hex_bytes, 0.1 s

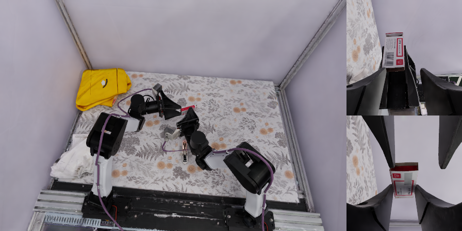R 88 817 511, -33 1 94, -1 -100 1, 37. L 36 802 516, 98 -3 20, -2 -100 -5, 57. Camera 987, 1 86 52, 100 -2 0

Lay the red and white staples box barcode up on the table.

800800800800800800A128008008008008008005F2
